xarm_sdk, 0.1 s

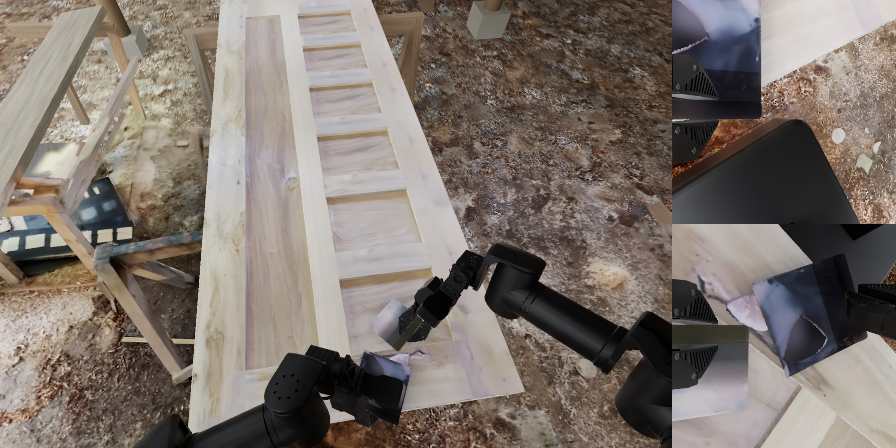R 454 -141 40, -23 35 -91, 77 63 5, 20. L 297 -20 36, -17 -34 -93, -88 48 -1, 20. Camera 217 75 943, 54 -7 -84, -14 -99 0
right.set_servo_cartesian([454.4, -141.1, 40.1, 177.0, -24.9, 130.6])
right.set_gripper_position(157)
left.set_servo_cartesian([297.2, -20.2, 35.8, -179.4, -22.3, -118.8])
left.set_gripper_position(155)

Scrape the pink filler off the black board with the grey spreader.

right.set_servo_cartesian([475.4, -130.0, 33.8, 175.9, -25.3, 128.0])
right.set_gripper_position(0)
left.set_servo_cartesian([320.3, 4.4, 36.5, -179.4, -22.3, -115.2])
left.set_gripper_position(0)
